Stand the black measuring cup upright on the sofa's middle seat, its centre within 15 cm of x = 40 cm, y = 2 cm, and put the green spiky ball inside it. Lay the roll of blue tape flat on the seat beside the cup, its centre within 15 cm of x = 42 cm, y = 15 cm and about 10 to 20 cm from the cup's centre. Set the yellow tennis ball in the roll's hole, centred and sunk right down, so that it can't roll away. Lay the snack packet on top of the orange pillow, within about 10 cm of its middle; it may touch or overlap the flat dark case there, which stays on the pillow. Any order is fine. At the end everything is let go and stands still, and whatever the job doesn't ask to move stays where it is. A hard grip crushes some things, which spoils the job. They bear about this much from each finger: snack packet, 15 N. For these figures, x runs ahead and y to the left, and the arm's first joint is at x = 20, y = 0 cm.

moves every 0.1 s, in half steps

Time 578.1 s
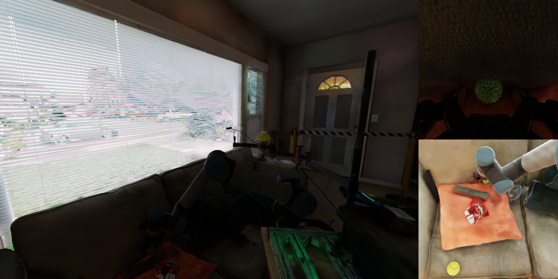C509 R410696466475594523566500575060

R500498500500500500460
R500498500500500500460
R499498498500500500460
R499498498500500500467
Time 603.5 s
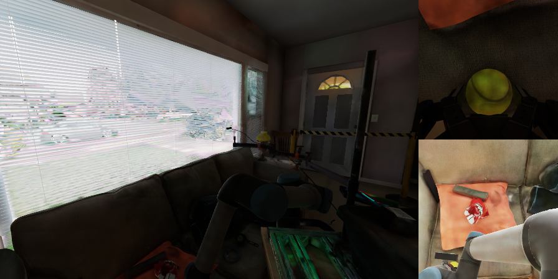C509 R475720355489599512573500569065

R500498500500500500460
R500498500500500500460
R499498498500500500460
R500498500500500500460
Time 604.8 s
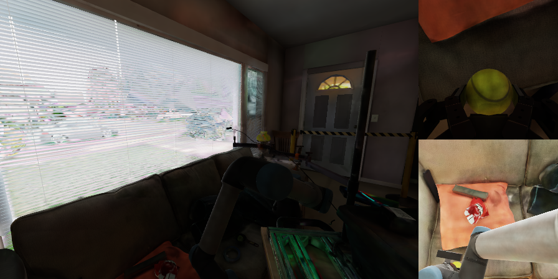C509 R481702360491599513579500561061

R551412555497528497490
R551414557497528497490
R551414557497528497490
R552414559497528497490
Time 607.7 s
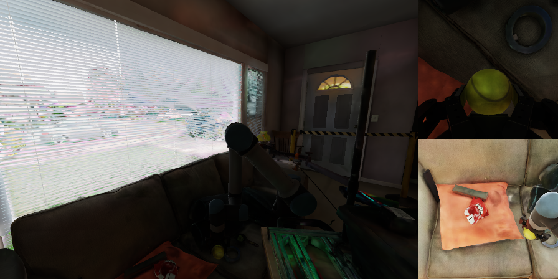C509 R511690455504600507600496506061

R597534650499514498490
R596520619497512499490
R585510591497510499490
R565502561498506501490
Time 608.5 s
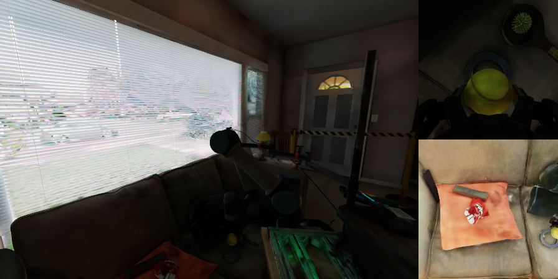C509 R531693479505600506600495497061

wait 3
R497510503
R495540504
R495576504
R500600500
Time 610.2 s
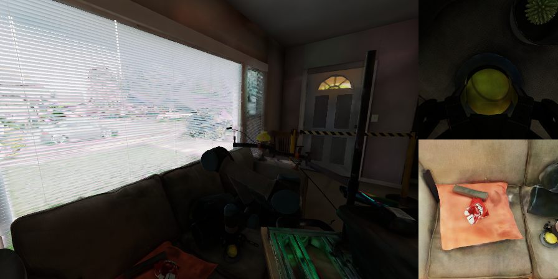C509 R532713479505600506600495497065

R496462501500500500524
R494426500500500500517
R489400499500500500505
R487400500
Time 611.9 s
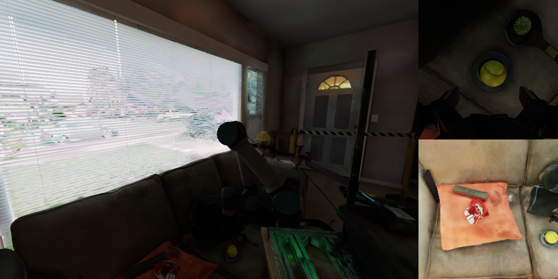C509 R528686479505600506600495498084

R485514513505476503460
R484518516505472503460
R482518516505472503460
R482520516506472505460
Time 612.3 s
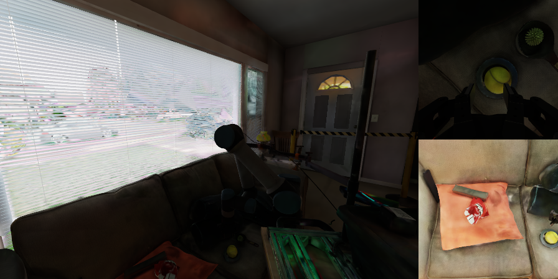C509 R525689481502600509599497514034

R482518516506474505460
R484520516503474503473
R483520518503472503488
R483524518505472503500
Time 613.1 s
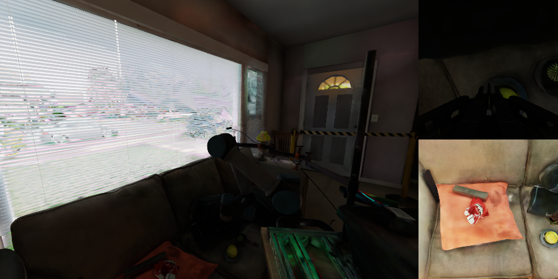C509 R519696486493599514589500546001

R489522512505484503499
R489524512503484503499
R488528514505482503499
R490526514503484503499
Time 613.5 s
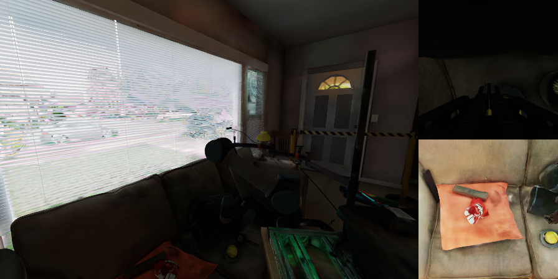C509 R517700488489598516583500555001

R491522511504486501499
R494522508503490501499
R494520508503492501499
R496520508503494503499
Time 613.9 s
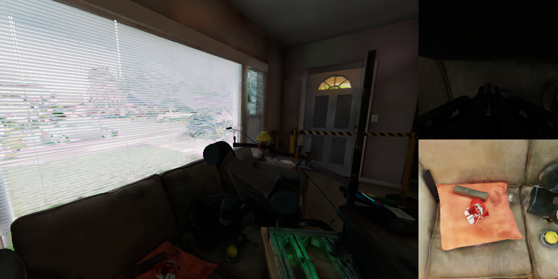C509 R516703489487598517579500561001

R495516506503494501499
R495516506503494501499
R495516506503494501499
R497516505
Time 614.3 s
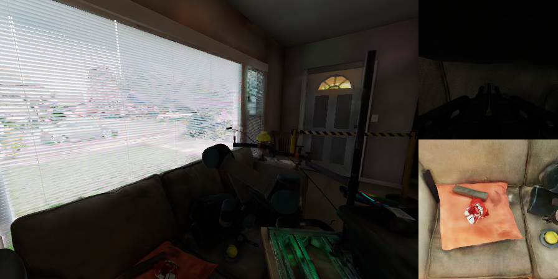C509 R515706490485597518577500564001

R497512505501496502499
R497510505
R497510505503496501499
R499512504
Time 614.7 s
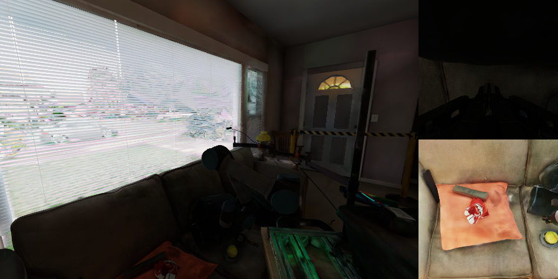C509 R514707490484597518576500565001

R499510503502496499499
R499508503
R497508503
R497508505501498502499
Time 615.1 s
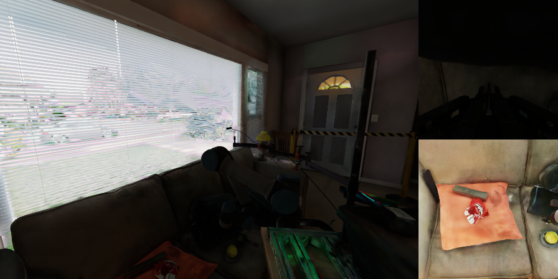C509 R514708490484597518575500566001

R499508504
R499508504503496501499
R499508503
R499508503
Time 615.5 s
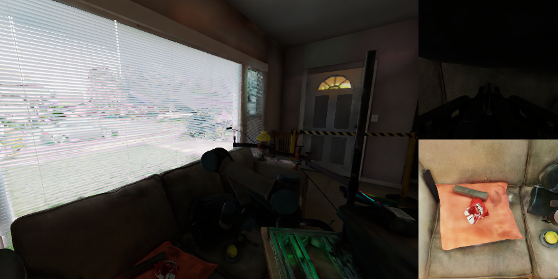C509 R514709491483597519574500568001

R499508503
R499508503500498500499
R499508503
R499508503
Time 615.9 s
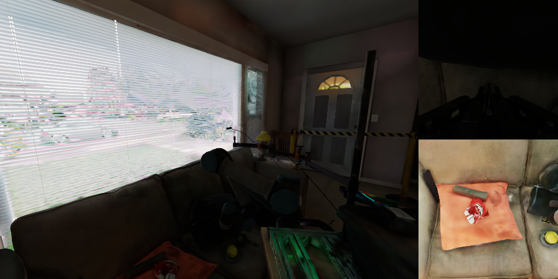C509 R513710491483597518573500568001

R499506503
R501504502
R501504502
R501504502
R499502503
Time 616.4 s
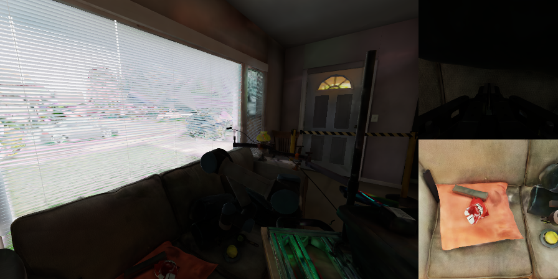C509 R513711491483597518573500568001

R499500503
R497500503
R493500504
R492500502
R490498503
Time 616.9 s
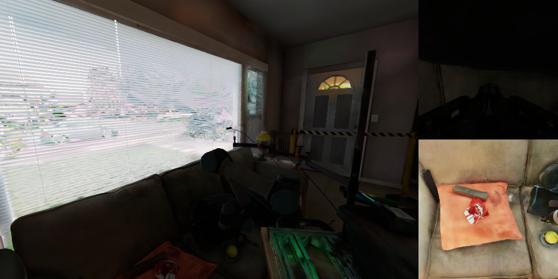C509 R513711491483597518573500568001

R490496503
R491496505
R492496502
R492496502
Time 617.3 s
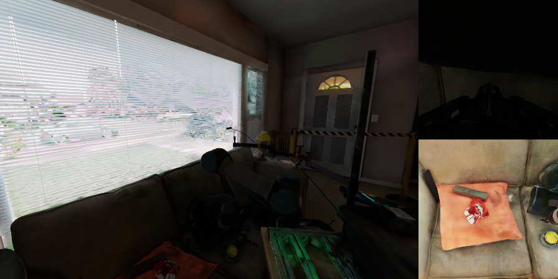C509 R512711492483597518573500568001

R490496503
R490496503
R490496503
R490496503
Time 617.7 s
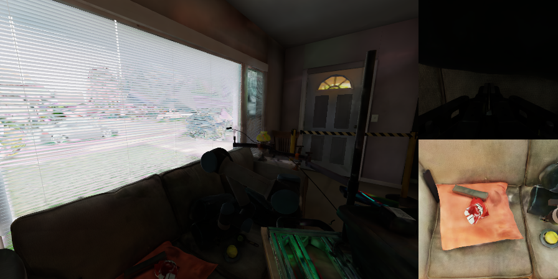C509 R511711492483597518573500568001

R489496504
R489496504
R489496504
R492496502
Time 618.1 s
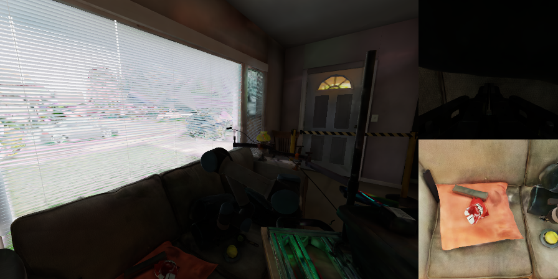C509 R510711492483597518573500568001

R492496502
R490496501
R490496501
R490496501
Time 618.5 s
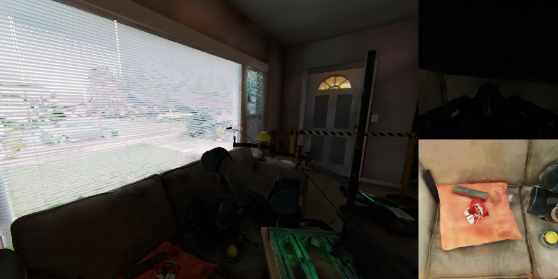C509 R510711492483597518573500568001

R490496503
R489494504
R489494504
R490496503
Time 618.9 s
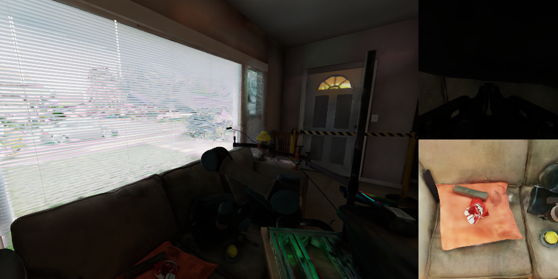C509 R509711493483597518573500568001

R492496502
R492496502
R490496503
R490496501
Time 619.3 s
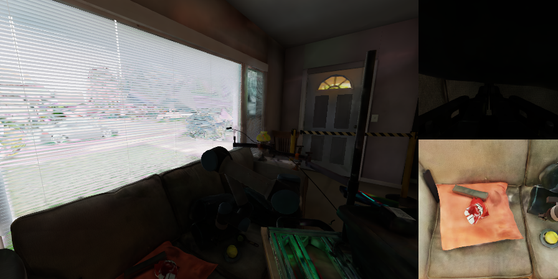C509 R508711493483597518573500568001

R490496501
R490496503
R489496504
R500500500
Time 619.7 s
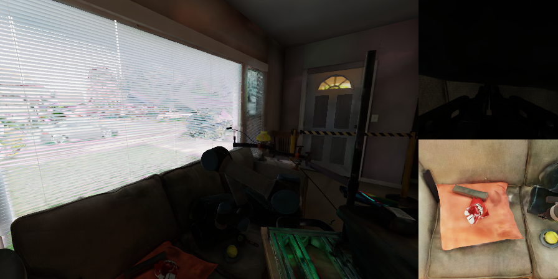C509 R507711493483597518573500568001

R500500500
hold
R496498501
R496498501
R496498501
R492498502
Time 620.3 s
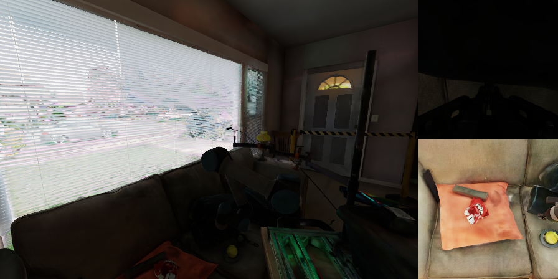C509 R507712493483597518573500568001

R488498502
R488498502
R488498502
R489498504
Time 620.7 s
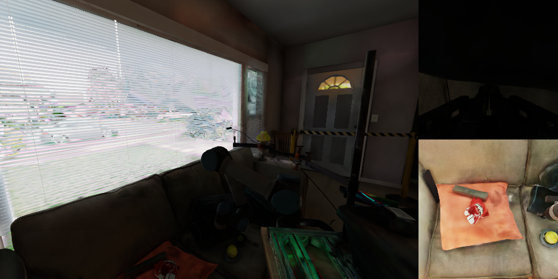C509 R506712493483597518573500568001

R487498504
R490498503
R490498503
R490498503
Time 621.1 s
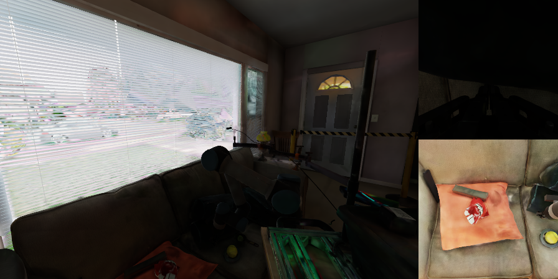C509 R504712494483597518573500568001

R490498503
R490498503
R492496502
R490496503
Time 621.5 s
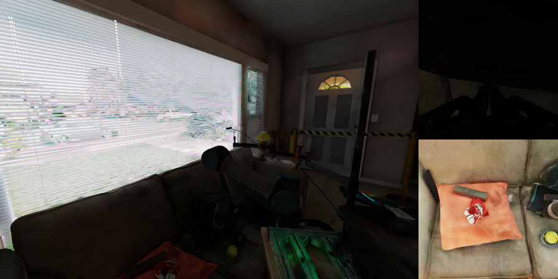C509 R503712494483597518573500568001

R490496503
R490498501
R492498500
R492498502
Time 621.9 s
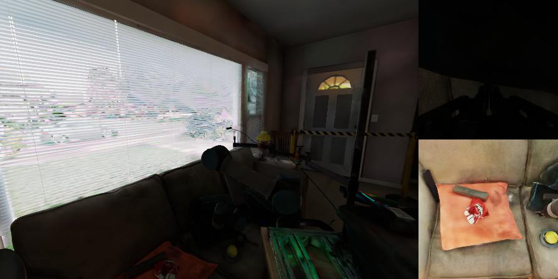C509 R502712494483597518573500568001

R494498502
R492498502
R492498502
R490498503
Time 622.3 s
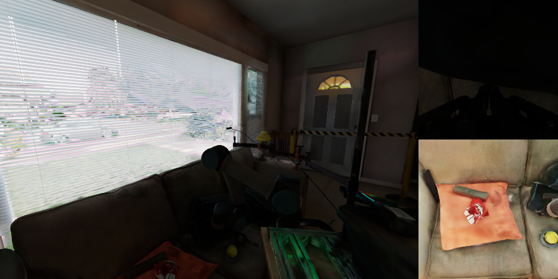C509 R502712494483597518573500568001

R490498503
R492496502
R496496501
R496496501
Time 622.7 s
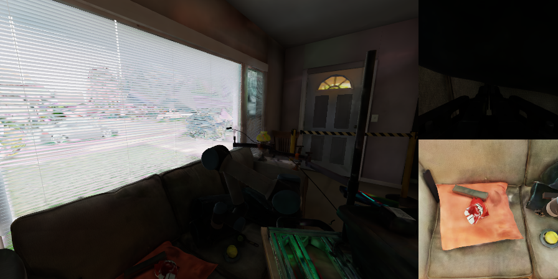C509 R501712495483597518573500568001

hold
hold
hold
hold
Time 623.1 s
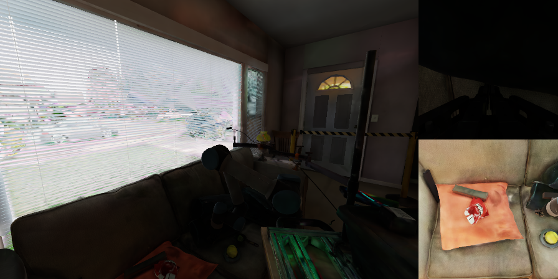C509 R501712495483597519573500568001

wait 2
R524466482
R550430466
R543440470
R517474488
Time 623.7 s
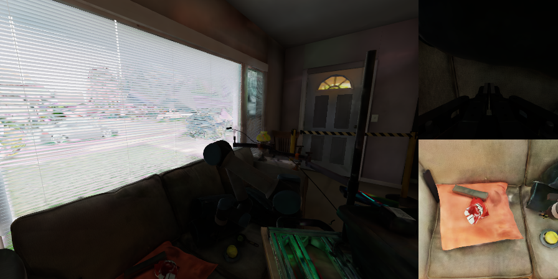C509 R507703490483597519573500568001

hold
hold
R504502499
R504502499
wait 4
R518472492494510495540
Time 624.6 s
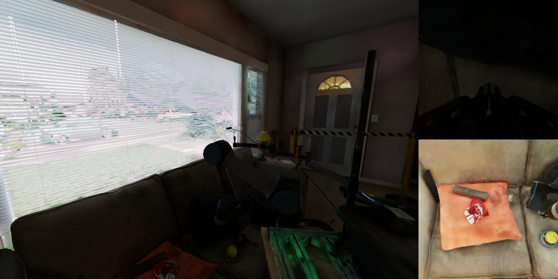C509 R507702490483597518573500568002

R535440485489520491540
R544414480486526490540
R542414481487526492540
R543414482489526493540
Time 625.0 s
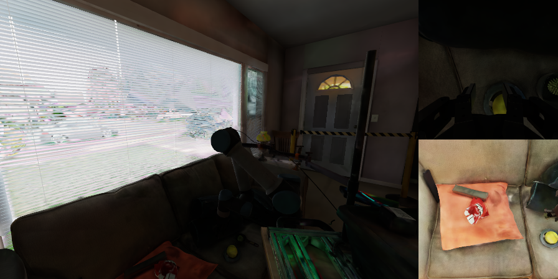C509 R515688486492599512583500556045

R543414482489528493540
R526444490492518496534
R510476497496508499522
R499498503500500500510
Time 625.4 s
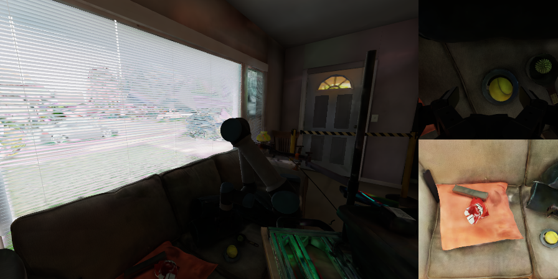C509 R520680485495600509588500548085

hold
hold
hold
hold
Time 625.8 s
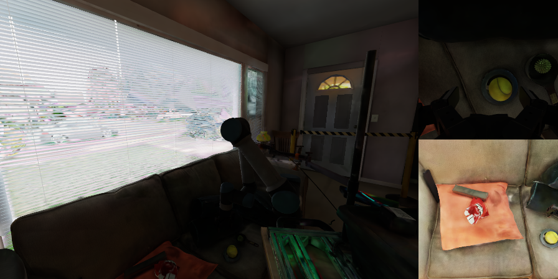C509 R520680485496600509588499548085

hold
hold
hold
hold
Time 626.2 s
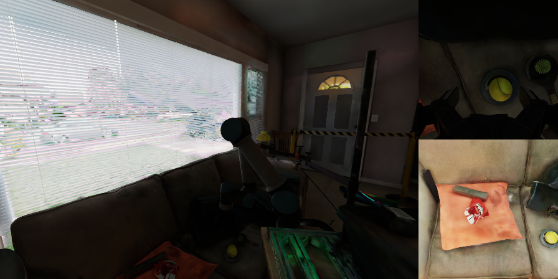C509 R520679485496599509588500548085

hold
hold
hold
hold
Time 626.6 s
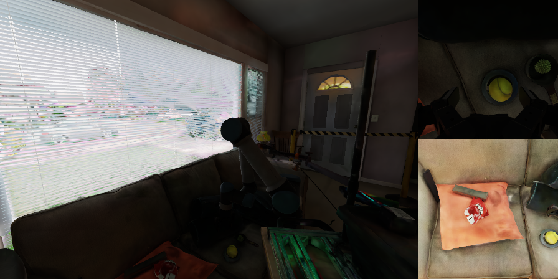C509 R520679485496599509588500548085

hold
hold
hold
hold
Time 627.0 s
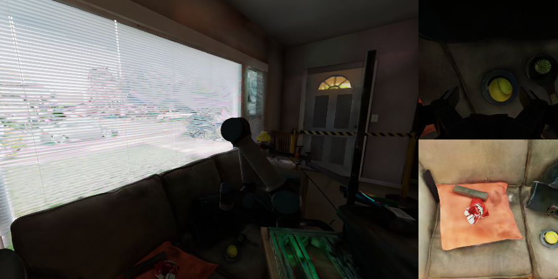C509 R520679485496599509588500548085

done
